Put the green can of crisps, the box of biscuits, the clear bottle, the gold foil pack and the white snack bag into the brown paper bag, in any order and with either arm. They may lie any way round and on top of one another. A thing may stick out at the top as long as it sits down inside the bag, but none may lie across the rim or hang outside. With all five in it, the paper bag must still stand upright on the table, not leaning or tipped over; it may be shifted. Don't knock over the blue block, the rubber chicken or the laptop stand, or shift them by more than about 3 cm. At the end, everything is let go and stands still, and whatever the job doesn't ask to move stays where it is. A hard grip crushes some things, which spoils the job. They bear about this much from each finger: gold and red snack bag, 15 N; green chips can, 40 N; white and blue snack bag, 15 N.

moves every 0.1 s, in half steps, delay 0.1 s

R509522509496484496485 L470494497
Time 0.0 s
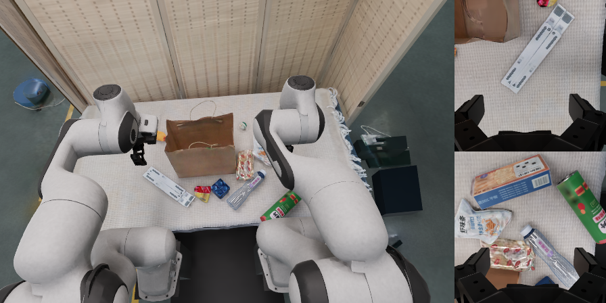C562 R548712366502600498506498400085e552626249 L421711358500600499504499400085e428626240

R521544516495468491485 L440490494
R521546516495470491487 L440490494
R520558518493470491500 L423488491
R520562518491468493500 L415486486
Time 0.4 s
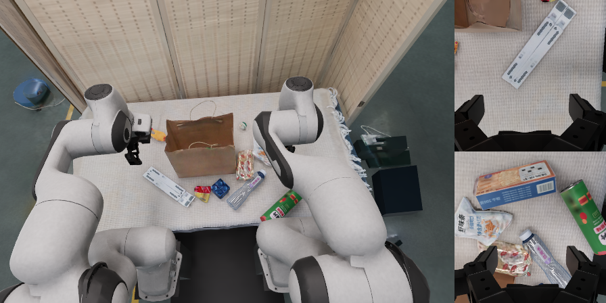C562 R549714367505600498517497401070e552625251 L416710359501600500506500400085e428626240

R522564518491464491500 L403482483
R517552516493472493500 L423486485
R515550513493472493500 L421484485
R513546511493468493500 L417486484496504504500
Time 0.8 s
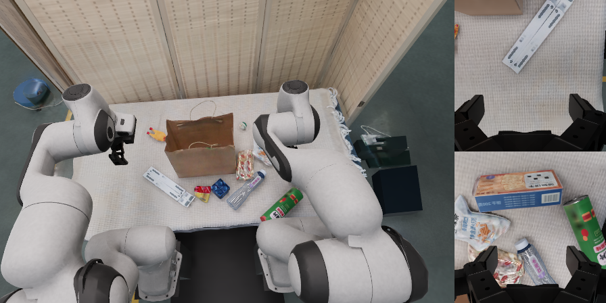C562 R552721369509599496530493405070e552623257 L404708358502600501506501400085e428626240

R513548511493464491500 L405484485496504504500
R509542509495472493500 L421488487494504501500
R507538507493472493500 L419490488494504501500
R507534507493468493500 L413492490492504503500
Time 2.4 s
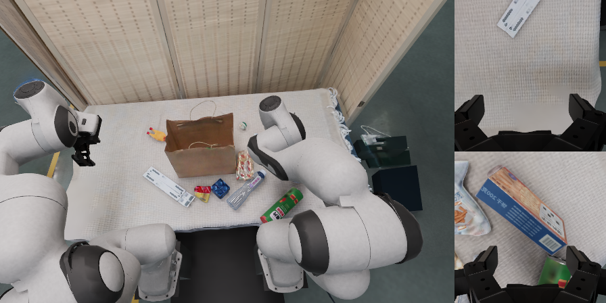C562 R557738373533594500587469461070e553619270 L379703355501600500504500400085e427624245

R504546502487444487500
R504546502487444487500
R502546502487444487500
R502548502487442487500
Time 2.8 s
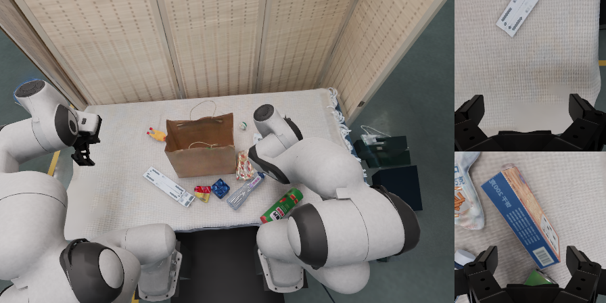C562 R558743374540592506591461487070e553619273 L379703355501600499504499400085e426624246

R500538500491458491500
R498536498491462493500
R500532500491464493500
R502532500491464493500
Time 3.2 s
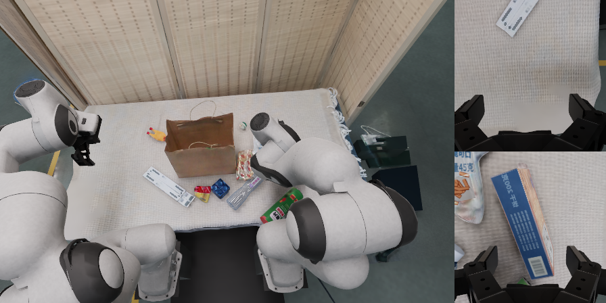C562 R558746374542590510590457505070e552619276 L379703355501600499504499400085e426624246

R502534500491464493500
R504536500491464493500
R506536499491464493500
R508532499491470493500
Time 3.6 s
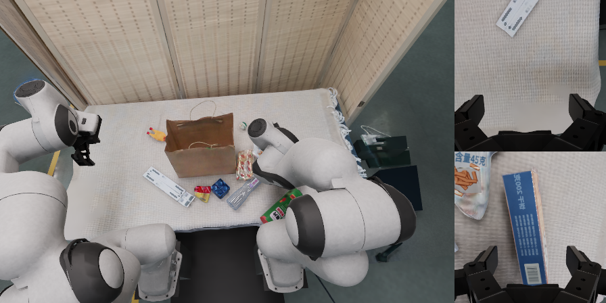C562 R558749375544589515586454522070e552619277 L379703355501600499504499400085e426624246

R508526497492482497500
R506520499494490499500
R506516499496492500500
R506514499496494500500
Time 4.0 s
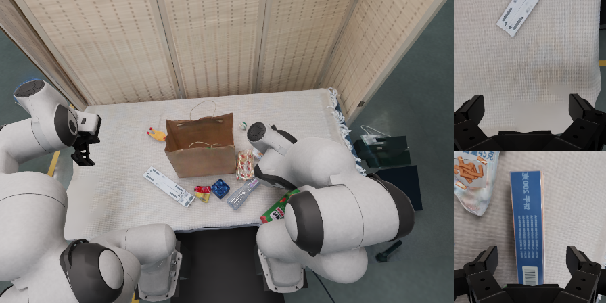C562 R558751375544588517583453530070e552618279 L379703355501600499504499400085e426624246

R506514499
R506514499
R504512498
R502506498
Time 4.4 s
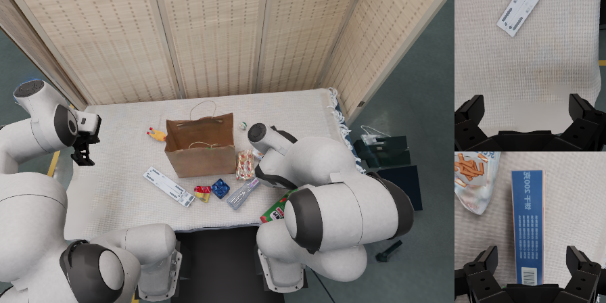C562 R559752374544588517582453532070e552618280 L379703355501600500504499400085e426624245

hold
hold
R500496502
R500496502
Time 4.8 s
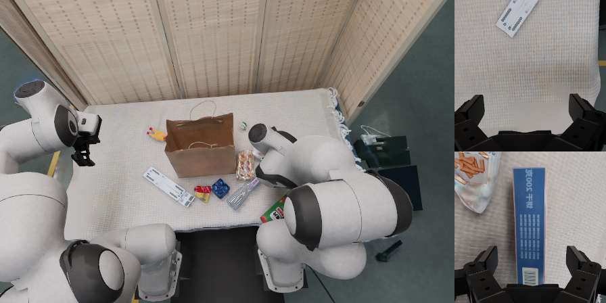C562 R559753374544588516582453533070e552618281 L379703354501600499504499400085e426624245

R500496502
R500496502
R500496502
R500496502
R500496502
R500496502
R513522507
R525550514
R525554512
R527574509498506502500
R527578513498506502500
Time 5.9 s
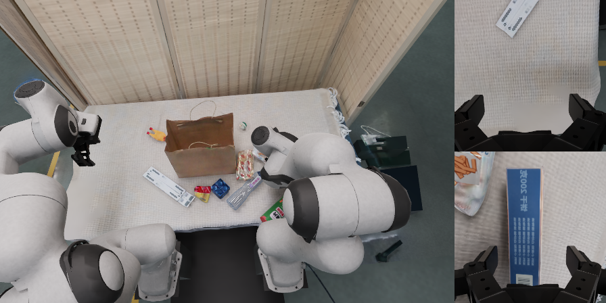C562 R562756376544588519581452534070e552618285 L379703354501600499504499400085e426624245

R525576516498506502500
R517560516498506504500
R513554515498504502500
R511546515
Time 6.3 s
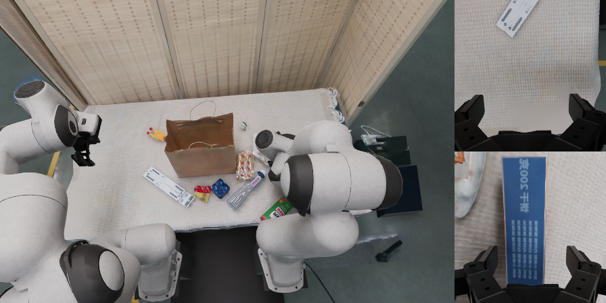C562 R566764376544588518581452534070e552619296 L379703354501600499504499400085e426624245

R511542513
R509538511
R507534511500506502500
R507532511500506502500
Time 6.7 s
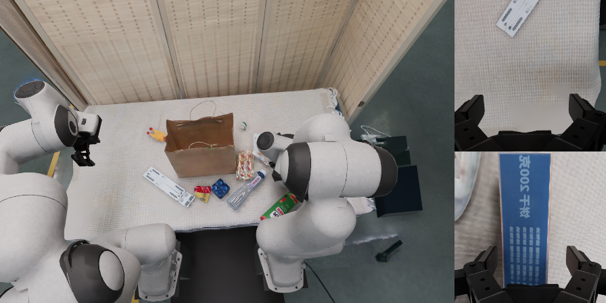C562 R568769378545588518581452534070e553621303 L379703354501600500504500400085e427624245

R505530511
R505530509
R505528507
R503524506
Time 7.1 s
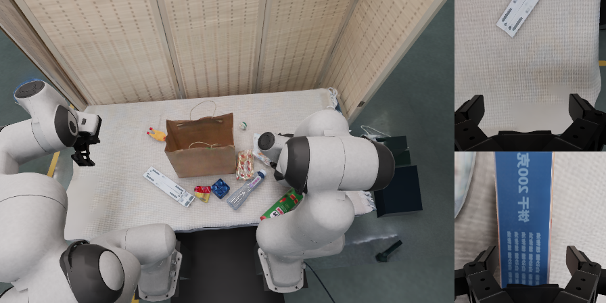C562 R569771378545588517581452534070e553622306 L379703354501600500504500400085e427624245

R501520506
R497516506
R497512506
R497512506
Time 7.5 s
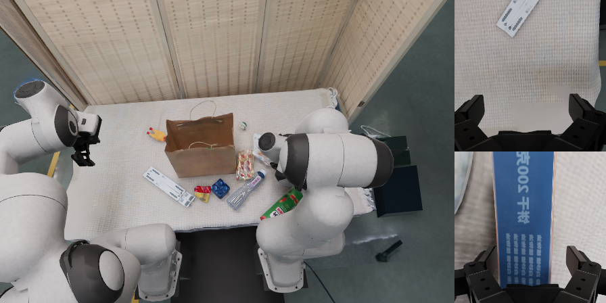C562 R570773378545588517581452534070e554622308 L379703354501600500504500400085e427624245

R498512504
R498512504
R498510502
R498506502
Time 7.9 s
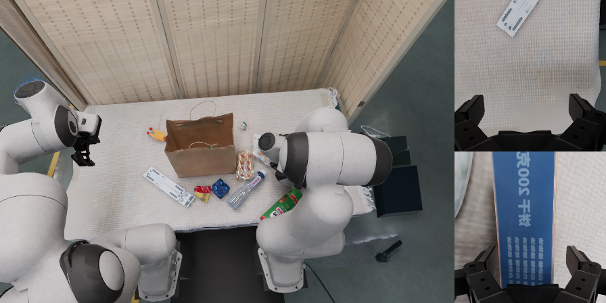C562 R570774379544588517582453533070e554623310 L379703354501600500504500400085e427624245

hold
hold
R500496500
R500496500
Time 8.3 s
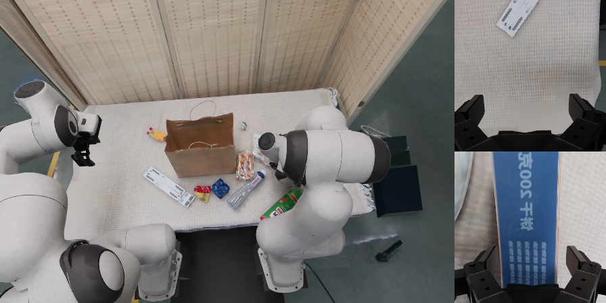C562 R570775379544588516582453532070e554623311 L379703354501600500504500400085e427624245

R500496500
R500496500
R500496500
R500496498
R500496498
R500496498502500500460
R500496498502500500460
R498496498502500500460
R498496498500500500467
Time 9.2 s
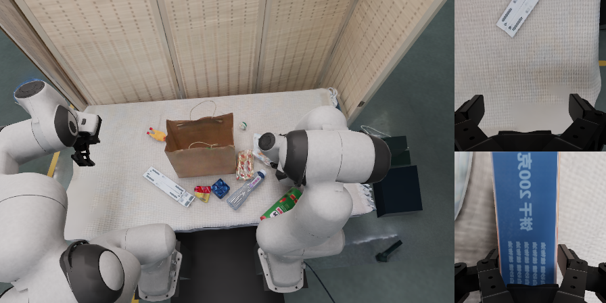C562 R570775379544588517582453532046e554623311 L379703354501600500504500400085e427624245

R496498498500500500480
R496498496500500500483
R496498496500500500483
R496498496500500500483
R496498496
R496498496
R496498496
R498498496
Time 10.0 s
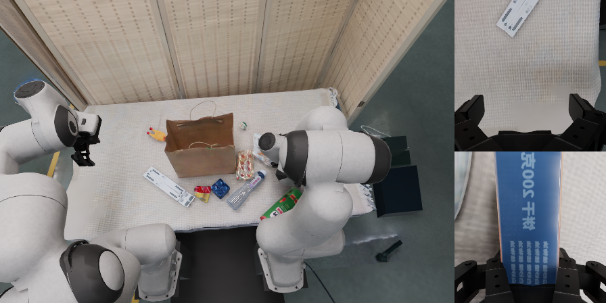C562 R570774379544588517582453532037e554623311 L379703354501600500504500400085e427624245

hold
hold
R494466495
R488434495
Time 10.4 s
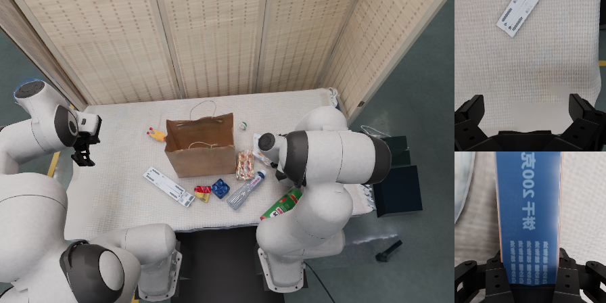C562 R569774379544588517582453532037e553622308 L379703354501600500504500400085e427624245

R476398498502510502490
R470368497504520502490
R464356497506530505490
R458356494507536507490
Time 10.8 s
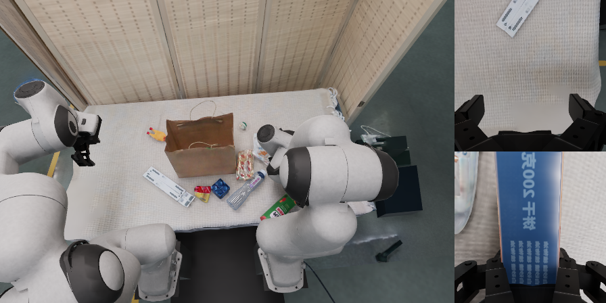C562 R565760380542590513587456522037e552620294 L379703354501600500504500400085e427624245

R454364494507542509490
R452372494507544511490
R452376500505544513490
R449376507505546514490
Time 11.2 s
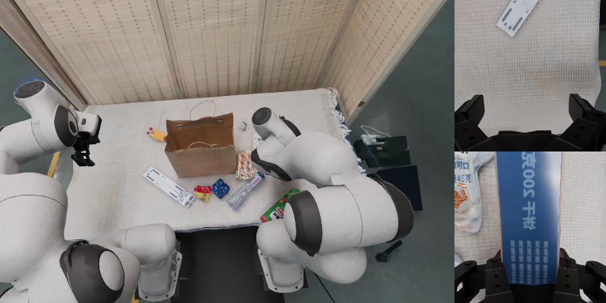C562 R558740378540591508591460499037e552619276 L379703354501600500504500400085e427624245

R447376511507548515490
R445376513507550515490
R437380512505550514490
R431382512505550514490
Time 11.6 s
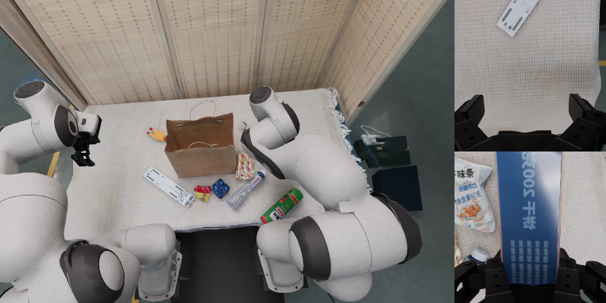C562 R552724379536593504591466477037e553620268 L379703354501600500504500400085e427624245

R418390513505550514490
R408396514504550516490
R396408514504550516490
R388418516503548516490
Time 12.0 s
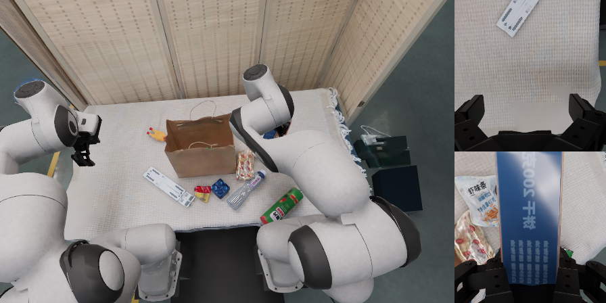C562 R541708379530595500583474452037e552620266 L379703354501600500504500400085e427624245

R388436518501546516490
R390454520499542514490
R401472523497536514490
R401486525497534514490
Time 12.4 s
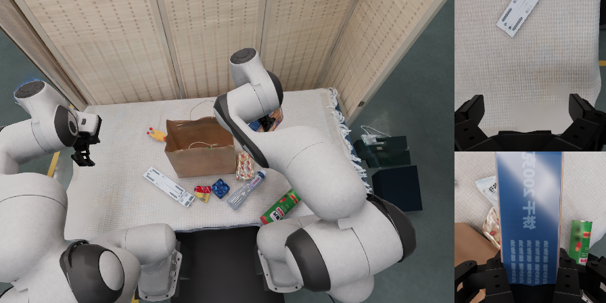C562 R525697379523597500570483430037e550620267 L379703354501600500504500400085e427624245

R397492527497534514490
R403494525495532512490
R397496523497532512490
R393500522497534514490
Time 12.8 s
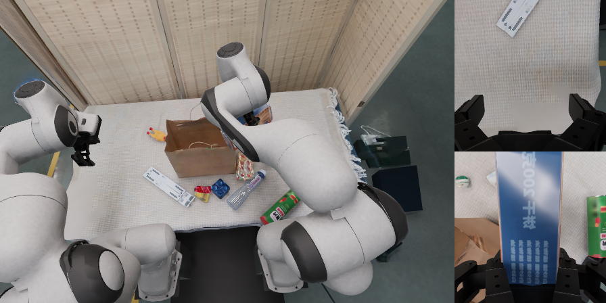C562 R513696381518598499557489419037e548619272 L379703354501600500504500400085e427624245

R399502523497532514490
R395504524497532514490
R391506528499534516490
R395506528499532516490
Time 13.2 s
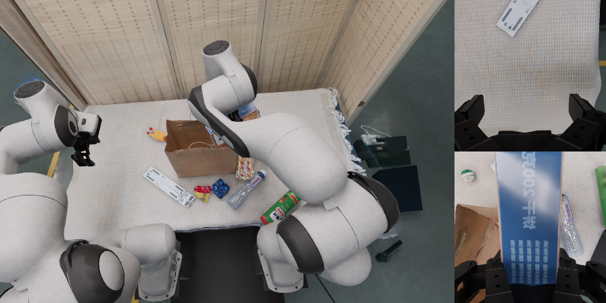C562 R502696381514599498544492411037e547619276 L379703354501600500504500400085e427624245

R391508530501532516490
R393506528501532514490
R397506529499530514490
R419504525497520512490
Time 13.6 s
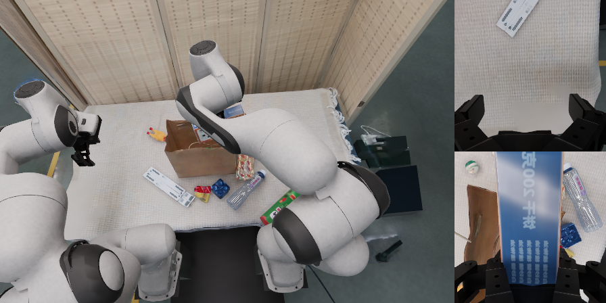C562 R489697383509600500528497404037e545619280 L379703354501600500504500400085e427624245

R428504523497518512490
R435504524497516512490
R438504522497516512490
R440504521497514512490
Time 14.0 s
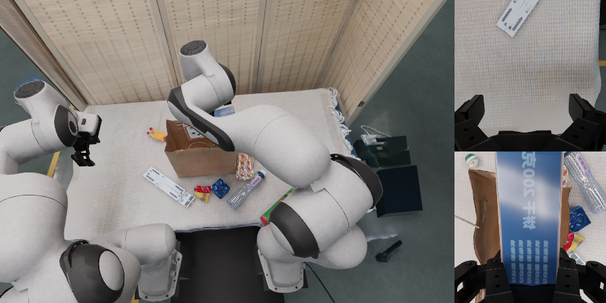C562 R481697384506600501519499402037e543619283 L379703354501600500504500400085e427624245

R444504521497510512490
R448504519495508510490
R450504519495508510490
R452504520495508510490
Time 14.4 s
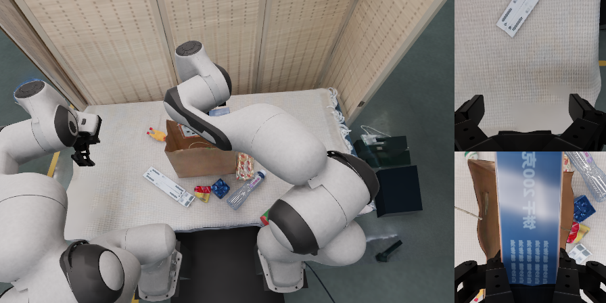C562 R477697384504600501513501401037e543619285 L379703354501600500504500400085e427624245

R450504519495508510490
R456504518495506510490
R462504517495504510490
R466504515495502508490
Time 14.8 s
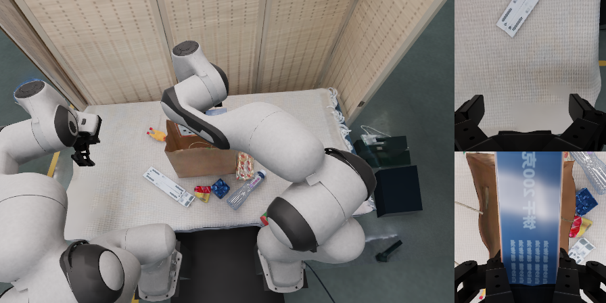C562 R474698384503600502509501400037e542619286 L379703354501600500504500400085e427624245

R470502515495500508490
R470502515495500508490
R470502515495500508490
R477504514495500506490
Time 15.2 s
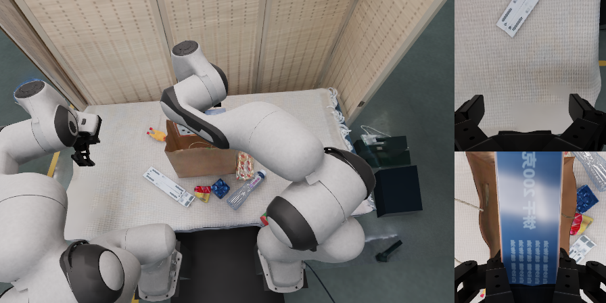C562 R473698385502600502509501400037e542619287 L379703354501600500504500400085e427624245

R483504512
R491502507
hold
R502496498
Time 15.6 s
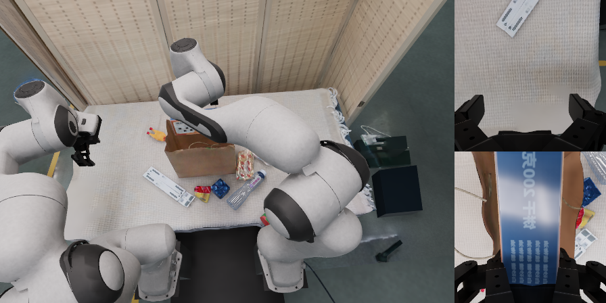C562 R470699387500600499509499400037e541619291 L379703354501600500504500400085e427624245

R506496497
R507496495
R507498495
R507498495
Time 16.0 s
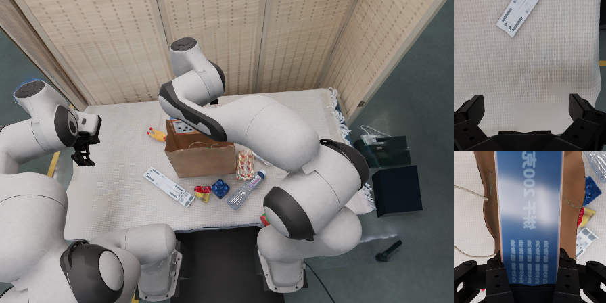C562 R470698387500600499509500400037e541619291 L379703354501600500504500400085e427624245

R507498495
R507498495
R507498495
R507498495
R504528496
R502558500
R500564502
R497582506
R493592509
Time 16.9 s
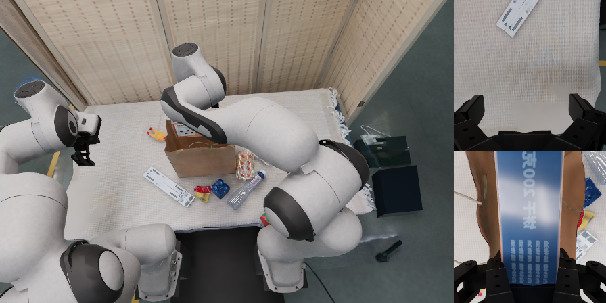C562 R471704386500600499508499400037e541619292 L379703354501600500504500400085e427624245

R491604511
R491586511
R491588513
R491592513
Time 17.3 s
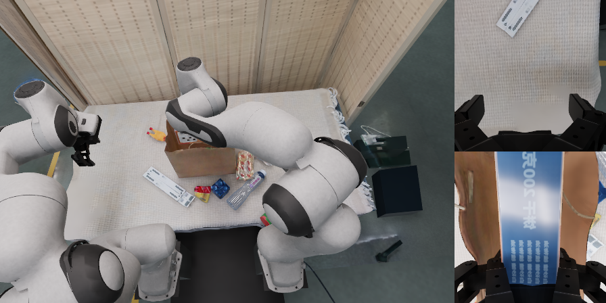C562 R471715385500600498508498400037e540620294 L379703354501600500504500400085e427624245

R491600515
R491584513
R493588513
R491592515
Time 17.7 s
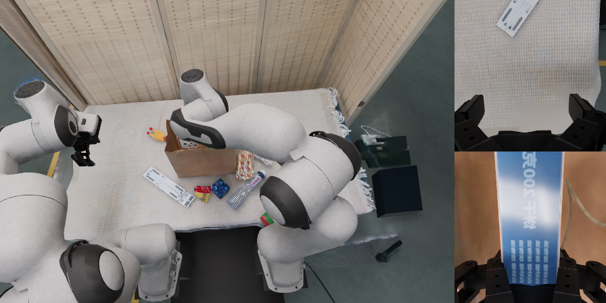C562 R471728385499600498507498400037e539621298 L379703354501600500504500400085e427624245

R491602515
R491586513
R491590511
R491594513
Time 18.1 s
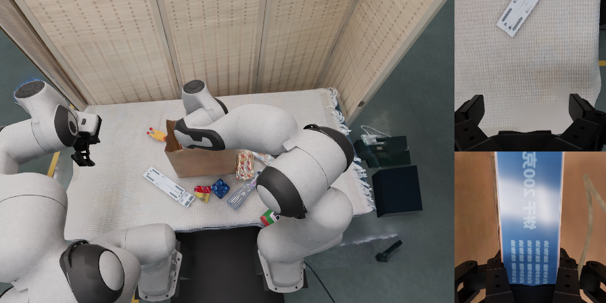C562 R471740386499600498507498400037e538622304 L379703354501600500504500400085e427624245

R491602513
R491586511
R491584511
R489578511
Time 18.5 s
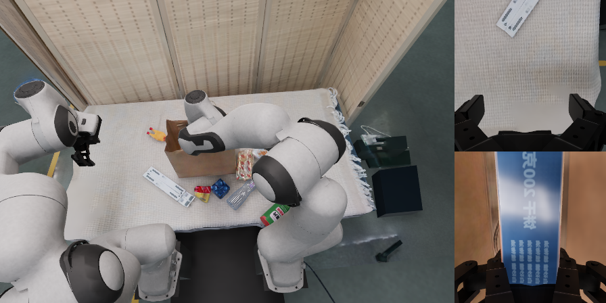C562 R471751386500600498507498400037e536625311 L379703354501600500504500400085e427624245

R489574513
R489568511
R489552511
R489546509
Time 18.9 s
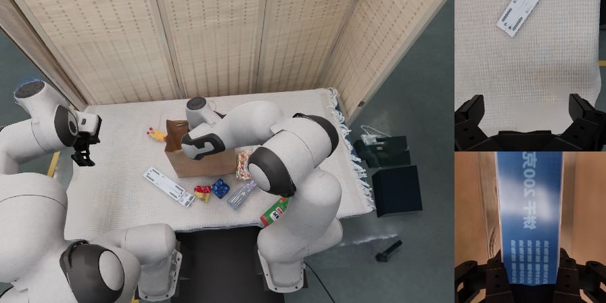C562 R471760386500600498507498400037e534627316 L379703354501600500504500400085e427624245

R491540511
R489538511
R489538509
R489538509
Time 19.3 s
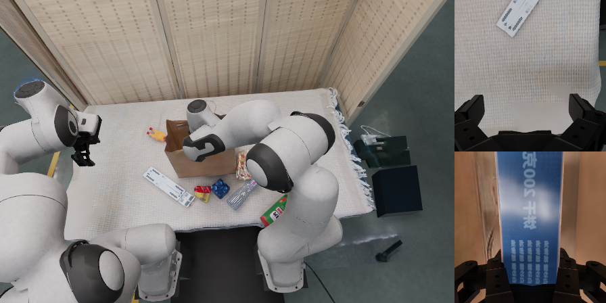C562 R471763386500600498507498400037e534628318 L379703354501600500504500400085e427624245

R489538509
R489538509
R489532509
R489526507
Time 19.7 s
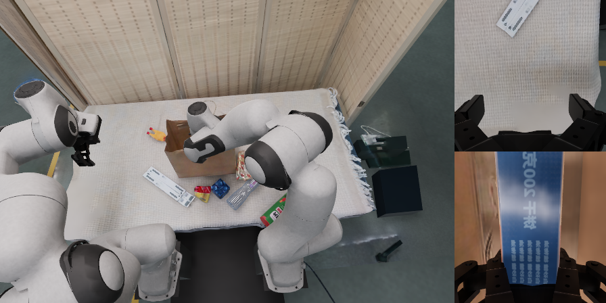C562 R471765386500600498507498400037e533629320 L379703354501600500504500400085e427624245

R489522507
R489518509
R489516509
R489516509
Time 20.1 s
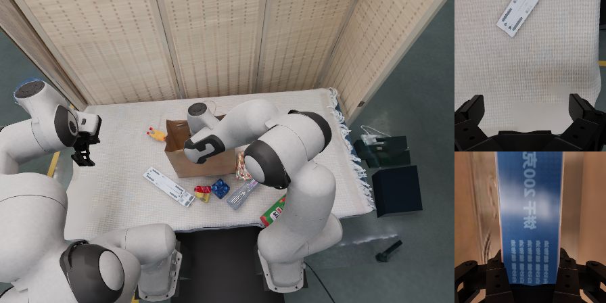C562 R471766386500600499507499400037e533630321 L379703354501600500504500400085e427624245

R491516507
R493512505
R496508504
R495500506
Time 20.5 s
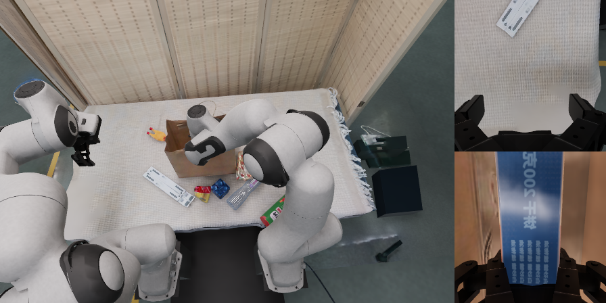C562 R470769386500600499509499400037e532631322 L379703354501600500504500400085e427624245

R497496506
R497494506
hold
hold
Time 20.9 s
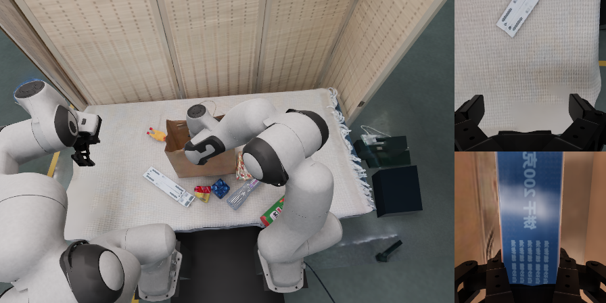C562 R470768387500600500509500400037e532631323 L379703354501600500504500400085e426624245

R502500496
R502500496
R502500496
R502500496
R502500496
R502500496
hold
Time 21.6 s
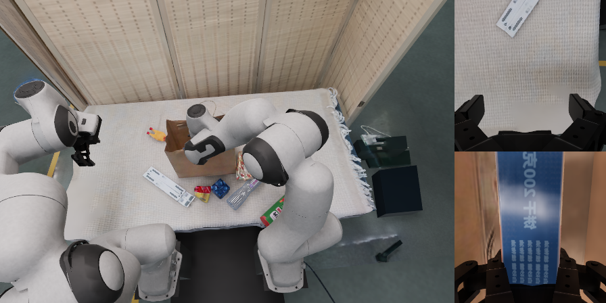C562 R470768387500600500509500400037e532631323 L379703354501600500504500400085e426624245

hold
hold
R500500500500502500521
R500500500500502500521
